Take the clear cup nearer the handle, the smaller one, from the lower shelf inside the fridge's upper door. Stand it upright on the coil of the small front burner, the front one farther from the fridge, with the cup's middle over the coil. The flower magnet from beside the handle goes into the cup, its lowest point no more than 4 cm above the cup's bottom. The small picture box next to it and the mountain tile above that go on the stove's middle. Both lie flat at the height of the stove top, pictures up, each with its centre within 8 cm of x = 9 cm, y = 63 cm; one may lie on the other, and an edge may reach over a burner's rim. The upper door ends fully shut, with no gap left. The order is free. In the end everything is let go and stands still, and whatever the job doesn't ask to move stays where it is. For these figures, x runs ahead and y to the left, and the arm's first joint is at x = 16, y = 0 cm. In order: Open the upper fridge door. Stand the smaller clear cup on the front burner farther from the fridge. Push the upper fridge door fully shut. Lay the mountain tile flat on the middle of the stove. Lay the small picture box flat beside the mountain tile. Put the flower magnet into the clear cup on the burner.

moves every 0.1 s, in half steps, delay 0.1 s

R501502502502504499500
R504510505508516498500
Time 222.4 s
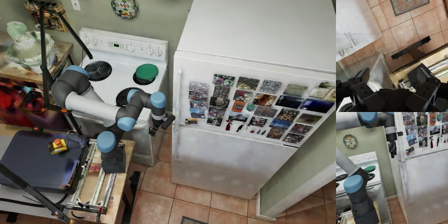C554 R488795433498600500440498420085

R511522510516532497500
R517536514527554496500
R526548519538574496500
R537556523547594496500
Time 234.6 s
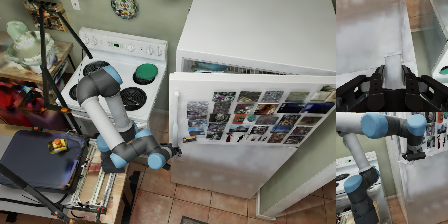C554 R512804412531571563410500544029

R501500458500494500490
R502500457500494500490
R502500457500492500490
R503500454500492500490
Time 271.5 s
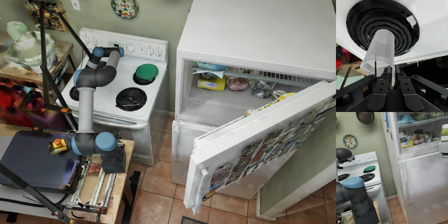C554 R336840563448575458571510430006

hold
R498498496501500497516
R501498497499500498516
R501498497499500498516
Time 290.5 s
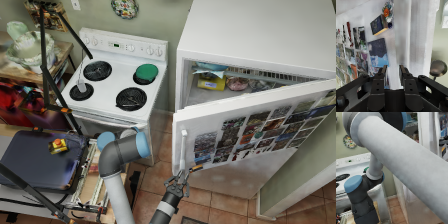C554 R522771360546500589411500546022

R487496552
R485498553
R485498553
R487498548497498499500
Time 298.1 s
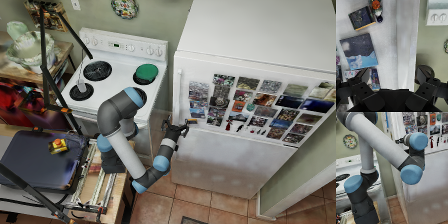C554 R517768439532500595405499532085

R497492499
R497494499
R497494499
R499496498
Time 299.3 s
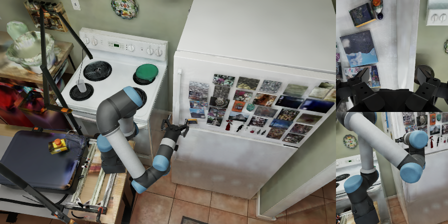C554 R517766439532500595405501532085

R634516520490484465500
R654522533490480458500
R638524538490482465500
R601520533495488474500
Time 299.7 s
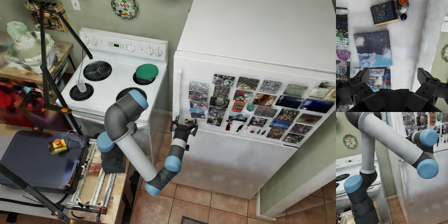C554 R530767440527500596405514526085

R564514524497492484500
R535510515498496492500
R518506510
R509506505
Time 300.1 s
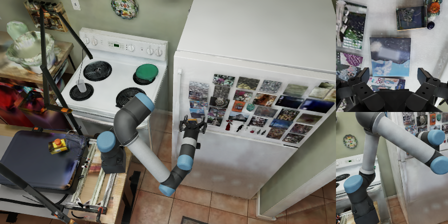C554 R540769443523500597405523522085

R506504504
R503504503
R503504501
hold
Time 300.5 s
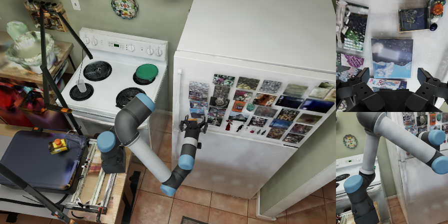C554 R541769443522500597405523522085

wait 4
R502498510
R507498521
R508498527
R510498531
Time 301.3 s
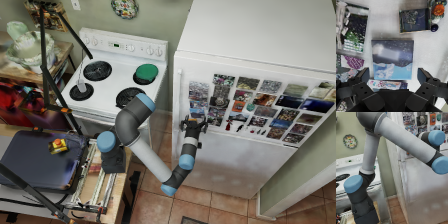C554 R541770444522500597405523522085

R509498533
R508498532
R506498528
R504498522
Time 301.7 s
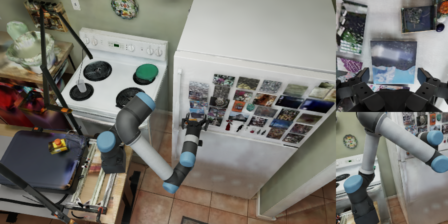C554 R543770448522500597405523522085

R501498517
R500498513
R500498509
R498498505500500500475
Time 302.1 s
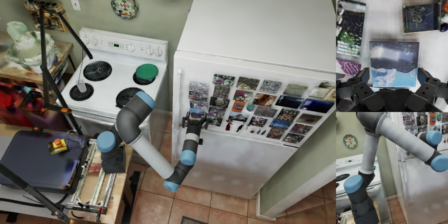C554 R543770450522500597405523522085

R497498503500500500475
R497498503500500500475
R497498503
R497498503500500500485
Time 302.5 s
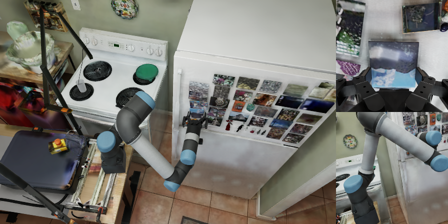C554 R543770450523500597405523522073

R494500496500500500488
R496498495500500500488
R494500492500500500488
R494500487
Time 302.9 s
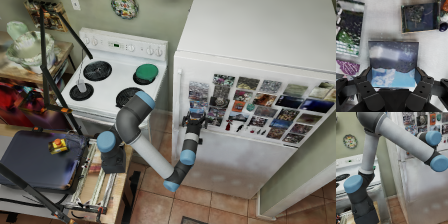C554 R543770450522500597405523522072

R494500483
R494500478
R495500480
R495498480
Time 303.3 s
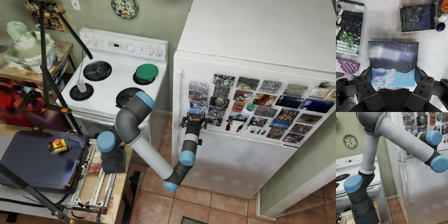C554 R542770449522500597405523522071

R498498481
R498498481
R498496481
R498496481
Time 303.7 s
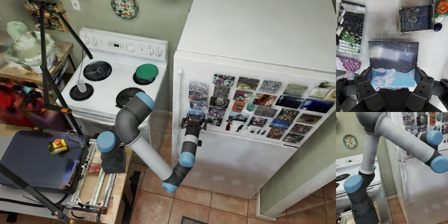C554 R542770447522500597405523522071

R499496483
R500496485
R499488483
R497480479
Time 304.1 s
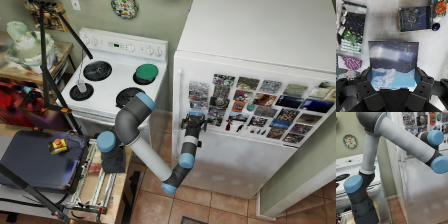C554 R541769446522500597405523522071

R498480481
R498484486
R499488489
R501492493
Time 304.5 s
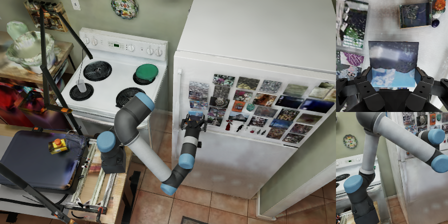C554 R541768444522500597405523522071

R501494493
R502496495
R502498495
R500498496
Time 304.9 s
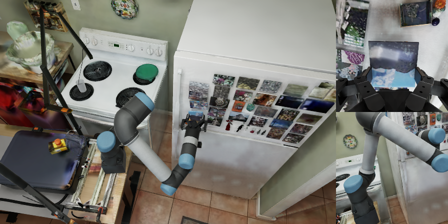C554 R541767444522500597405523522071

hold
hold
hold
hold
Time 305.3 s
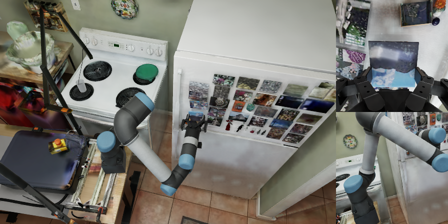C554 R541767443523500597405523522071

hold
R481508487499500498490
R431528450499502494490
R361552412498502490490
R290574387498504486490
R314564407499504487490
R288568421499504487490
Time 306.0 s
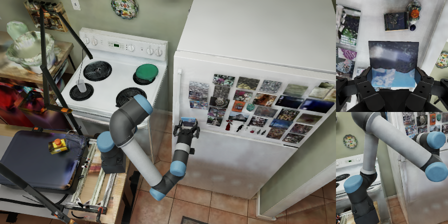C554 R527772434523500597406526523071

R293562447499504487490
R319554466499504489490
R369538483500502491490
R418524494499502494490
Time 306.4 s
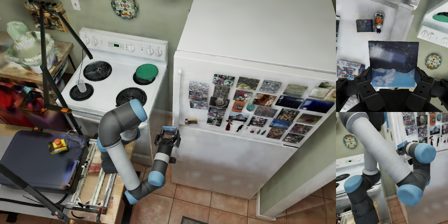C554 R503779426525499597408531524071

R458512499
R478506501
R490504502
R495502503
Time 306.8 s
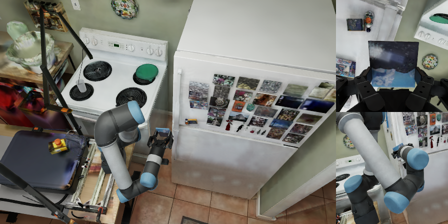C554 R496781425526499597409533525072

hold
hold
hold
hold
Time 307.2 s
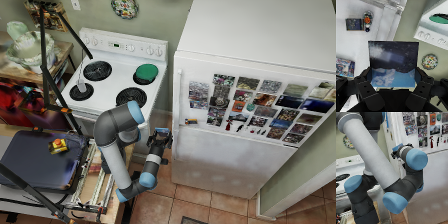C554 R495781425526499597409533525072

R502500508499498498490
R496502530493492494490
R488506565488482488490
R474510607479468479490
R455514651470456468490
R431520686465442457490
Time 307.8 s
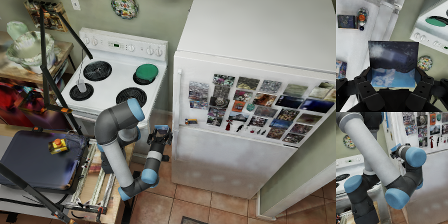C554 R494782432519502598409538517072

R404528713459430444490
R375534727458420433490
R394530676469436446490
R371536676470428439490
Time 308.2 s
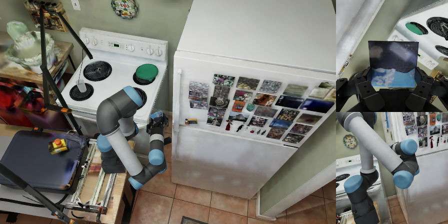C554 R484785456495517598419557486072

R347542671472420434490
R316552675473408422490
R346542634480424437490
R328548623483418429490
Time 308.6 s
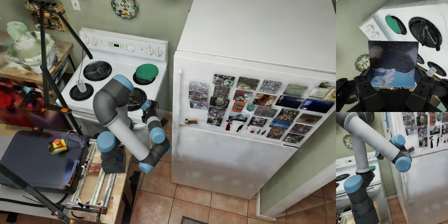C554 R467790477471534590446572456072

R314552607487412424490
R294560599492404416490
R283564584497396411490
R283564564503394411490
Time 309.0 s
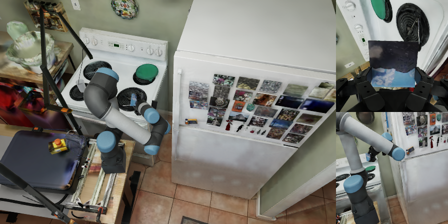C554 R445796491455551573490579439072

R295562543507398415490
R314556526511404422490
R338550512513412432490
R365540503515424442490
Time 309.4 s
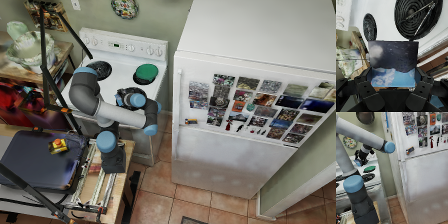C554 R420803498449567554543574448072

R394532498514438454490
R423522496511456466490
R450514497508472479490
R472508497504484489490
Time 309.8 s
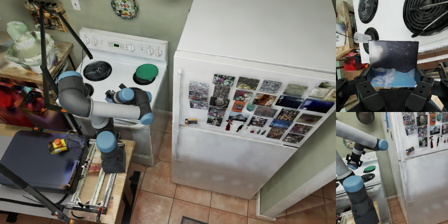C554 R407808498451575544569564467072

R487504500502492495490
R493502499
hold
hold
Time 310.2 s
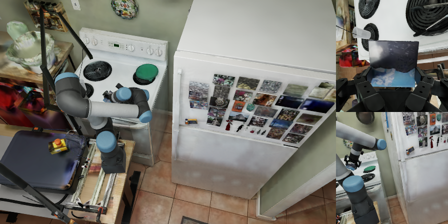C554 R404808498451576542573562471072

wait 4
R503500501500498500490
R512498503498492496490
R526496508498482492490
R542494516499470487490
R561494527500456480490
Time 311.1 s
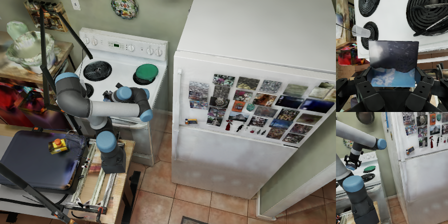C554 R405808498451577540575561474071

R575498543500444476490
R588506563502432471490
R595516588502420466490
R597528616503412463490
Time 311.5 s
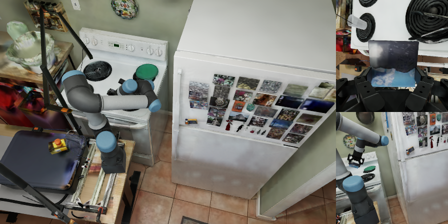C554 R413808502451582529584554491071

R592544647504404461490
R576560676505400458490
R554580704507396457490
R527598727509392456490
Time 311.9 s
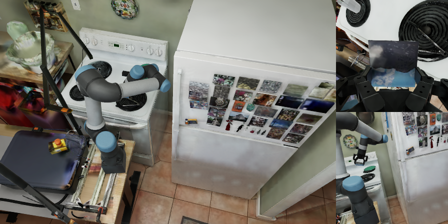C554 R423811515455588514589542521071

R511582682509418467490
R485594692509416467490
R457606698510416469490
R428624711511410466490
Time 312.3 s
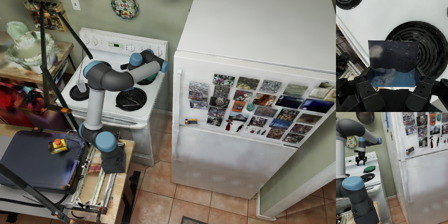C554 R426823541469595500576525560072

R434602669510430473490
R410612669510428473490
R392618662510428473490
R369628661512426473490
